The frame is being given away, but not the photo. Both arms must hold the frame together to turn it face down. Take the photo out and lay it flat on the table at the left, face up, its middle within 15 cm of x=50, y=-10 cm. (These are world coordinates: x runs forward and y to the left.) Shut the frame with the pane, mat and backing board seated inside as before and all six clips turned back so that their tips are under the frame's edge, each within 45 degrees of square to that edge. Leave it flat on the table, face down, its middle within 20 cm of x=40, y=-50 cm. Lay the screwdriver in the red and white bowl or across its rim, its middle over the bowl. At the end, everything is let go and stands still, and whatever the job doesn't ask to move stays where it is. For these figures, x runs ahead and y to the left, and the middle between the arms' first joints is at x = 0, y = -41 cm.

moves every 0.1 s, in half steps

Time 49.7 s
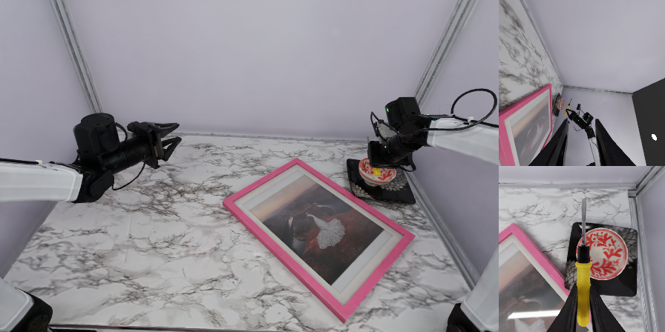C541 R600632409505584554600497495016 L460601397564507576496401512037

R533488562519494506500
R522484558521492506500
R515484557521492506500
R513484554521494506500
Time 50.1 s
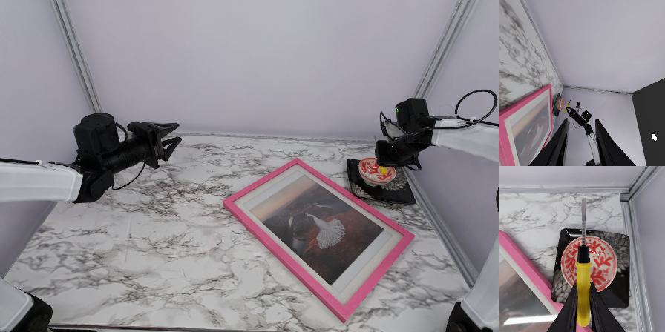C541 R606634413505583555600497495016 L460601397564507576496401512037

R509482549518494505500
R507480546518494505500
R504478545518494505500
R503478543518494505500
